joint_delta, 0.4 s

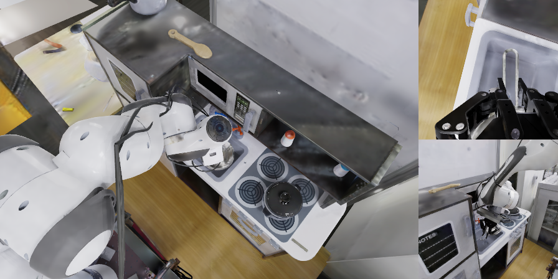R joints -7 21 10 -127 39 149 45, 571 80 60, 12 38 -92, 96 19 20, 23. Camera 272 -244 952, 34 29 -89, 65 -76 0

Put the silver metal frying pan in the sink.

R504605514567504533481477
